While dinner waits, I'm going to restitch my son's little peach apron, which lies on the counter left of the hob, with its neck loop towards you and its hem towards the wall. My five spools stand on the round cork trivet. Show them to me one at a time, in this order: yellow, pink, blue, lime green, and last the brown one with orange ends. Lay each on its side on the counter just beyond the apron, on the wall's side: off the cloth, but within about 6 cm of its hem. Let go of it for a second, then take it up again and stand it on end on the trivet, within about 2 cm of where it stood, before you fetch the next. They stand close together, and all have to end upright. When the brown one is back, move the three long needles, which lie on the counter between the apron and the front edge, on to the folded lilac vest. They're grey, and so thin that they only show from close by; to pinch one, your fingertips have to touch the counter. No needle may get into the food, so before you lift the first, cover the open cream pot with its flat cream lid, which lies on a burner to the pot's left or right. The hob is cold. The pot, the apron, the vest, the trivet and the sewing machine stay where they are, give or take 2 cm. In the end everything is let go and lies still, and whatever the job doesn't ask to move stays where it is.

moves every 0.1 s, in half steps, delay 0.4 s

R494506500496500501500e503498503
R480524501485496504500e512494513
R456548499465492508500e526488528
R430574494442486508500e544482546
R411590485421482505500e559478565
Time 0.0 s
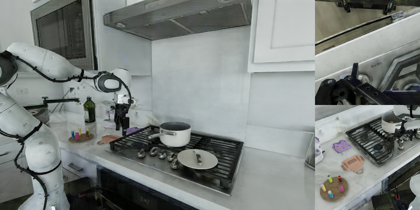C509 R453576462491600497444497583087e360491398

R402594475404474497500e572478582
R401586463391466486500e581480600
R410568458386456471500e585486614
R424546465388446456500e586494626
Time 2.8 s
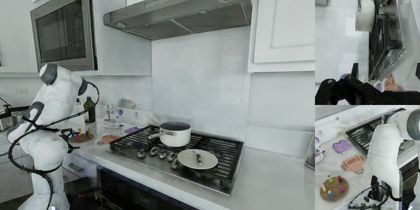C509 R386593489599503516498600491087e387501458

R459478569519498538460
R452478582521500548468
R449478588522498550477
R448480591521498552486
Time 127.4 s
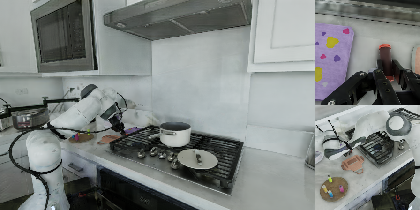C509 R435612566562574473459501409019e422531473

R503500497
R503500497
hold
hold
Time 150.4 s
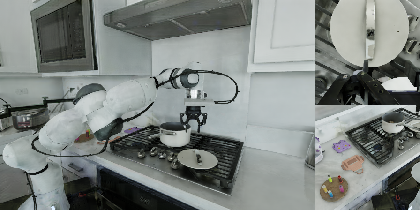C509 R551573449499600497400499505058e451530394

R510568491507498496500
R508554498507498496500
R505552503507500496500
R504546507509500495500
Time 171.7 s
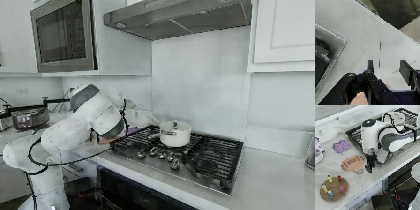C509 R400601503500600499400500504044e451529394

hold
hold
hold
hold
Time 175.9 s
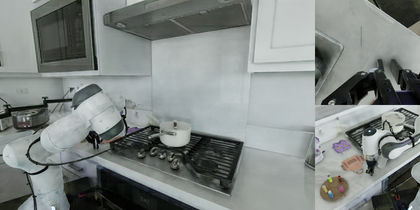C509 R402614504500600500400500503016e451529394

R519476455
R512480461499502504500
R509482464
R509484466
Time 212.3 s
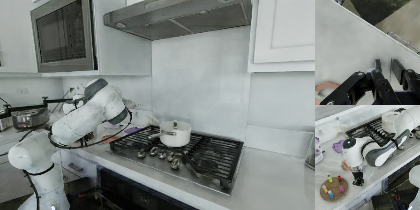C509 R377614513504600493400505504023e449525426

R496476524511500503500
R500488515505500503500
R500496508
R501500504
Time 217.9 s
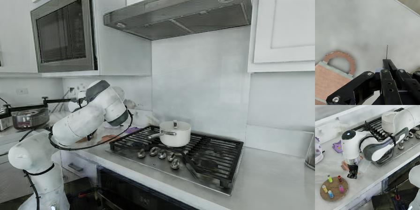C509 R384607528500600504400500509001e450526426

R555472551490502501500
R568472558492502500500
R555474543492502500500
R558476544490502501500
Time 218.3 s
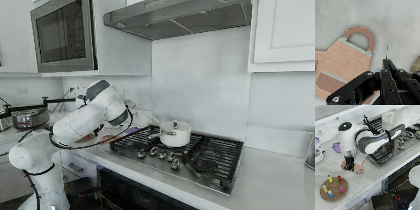C509 R392604537501600504401500512001e450526429

R561480548490502501500
R568480558490502501500
R553482542490500501500
R555484543490502501500
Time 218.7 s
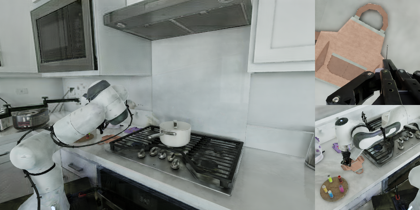C509 R400602545501600504401500514001e449527433

R558486546490502501500
R569488556490502501500
R557488541490502501500
R557490542490502501500
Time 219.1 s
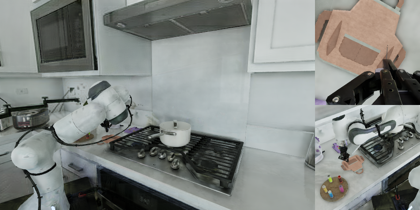C509 R407602554501600504401500516001e448527438

R560494544490502501500
R568498552490502501500
R554500537490500501500
R555504541488500503500
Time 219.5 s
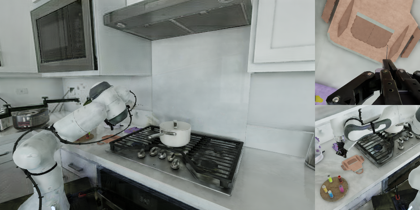C509 R415601562501600504402500519001e446529443

R558508544488502503500
R567514554488502503500
R550516538489500505500
R548526541489502507500
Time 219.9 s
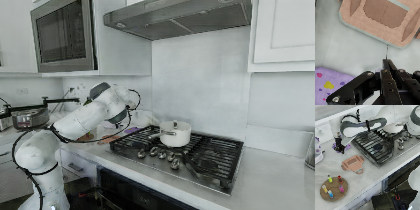C509 R423600570502600505402501521001e444530449

R551534544488502508500
R548536539488502508500
R546544539488502509500
R541548535486504510500
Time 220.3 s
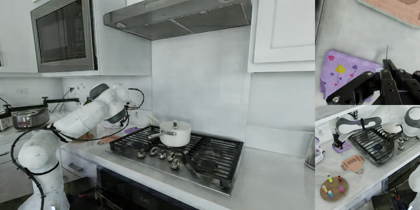C509 R432599578504600505403503523001e441532455

R532550525486504510500
R528552517486504510500
R522554511486504510500
R515552502486502510500
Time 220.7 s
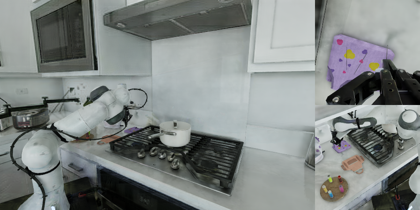C509 R439599586505600506403504525001e438535462

R514554498486502510500
R511554495486504510500
R508554490486502510500
R505554488486504510500
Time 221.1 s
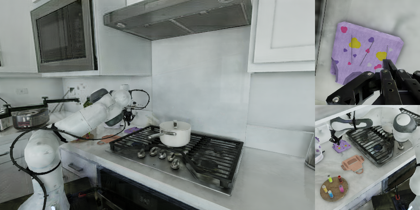C509 R443601591505600506404503528001e435538467

R505556486486504510500
R502556485486504510500
R502556485486504508500
R500556484486502508500
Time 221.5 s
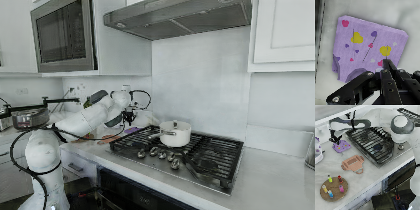C509 R445602594505600506405503531001e434540469

R497554482486502508500
R497552480486502508500
R496550478486500510500
R496548478486500510500
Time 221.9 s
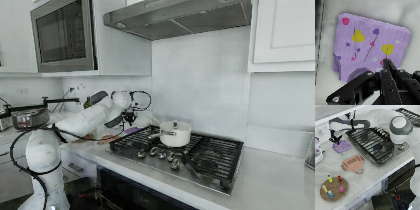C509 R446604595505600506405502532001e433542470

R496548478486500508500
R494548477486500508500
R493544481488500508500
R495530489491500506500
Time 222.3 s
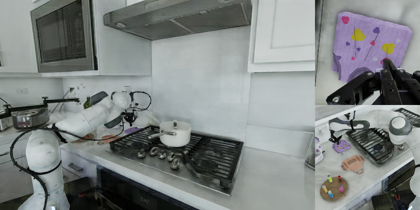C509 R447604595505600506405502533001e433543471

R498514494495498504500
hold
R499494498
R500496500
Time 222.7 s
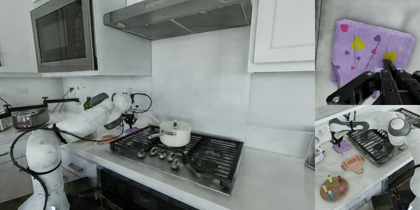C509 R446610592501600500406501533001e432545472

R500496500
R500496500
hold
hold
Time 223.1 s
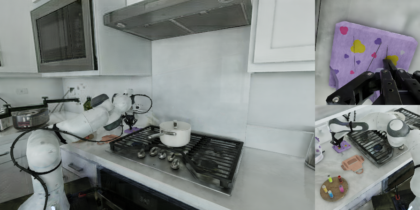C509 R446611592501600499405501532001e432546473

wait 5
R501498498500500500527
R501498498500500500527
R501498498500500500524
R501498498500500500516
R501498498500500500507
hold
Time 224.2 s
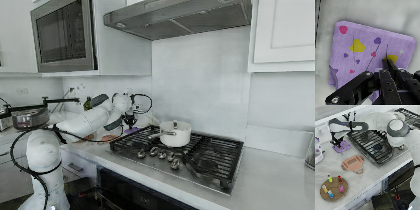C509 R446610592501600499405501532013e432546473

hold
hold
hold
hold
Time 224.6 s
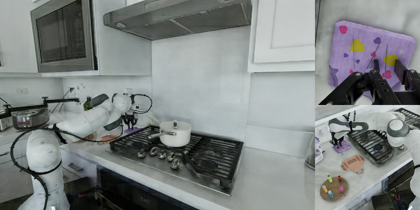C509 R446610592501600500405501532028e432545473

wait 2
R497488497
R496474495
R482446474
R468424453
R471438454
R479462462
R487488476
R489506489499506502500
R488510495499506502500
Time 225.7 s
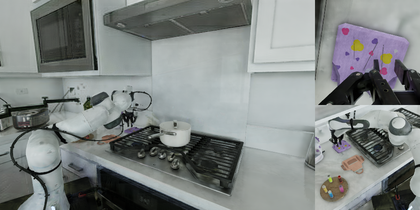C509 R444601589501600500405501530028e433542470

R491506498
hold
R501498504
R504498505
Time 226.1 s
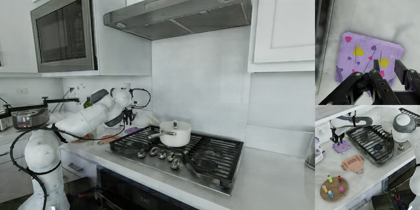C509 R442599586501600499405502531028e435539467

R504498505
R504496505
R504496505
R504496505
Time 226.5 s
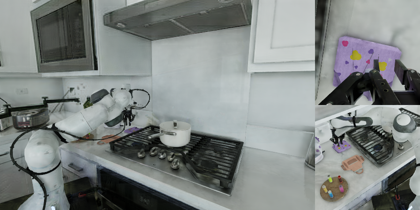C509 R441600586500600498405501532028e435539467

R503496503
hold
hold
hold
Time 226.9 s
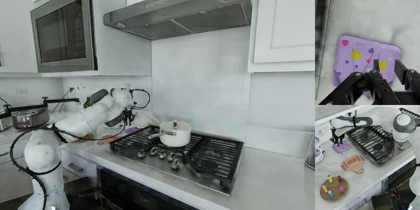C509 R442600586501600499405501533028e435539467

hold
hold
hold
hold
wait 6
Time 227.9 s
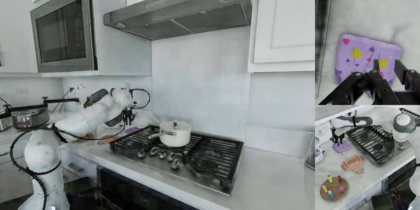C509 R442599586501600499406501533028e435538467

hold
hold
hold
hold
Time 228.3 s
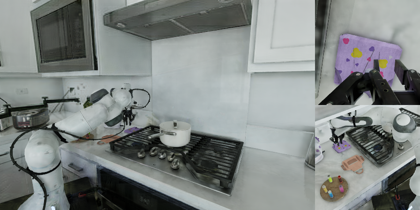C509 R442599586501600499405501533028e435538467

done
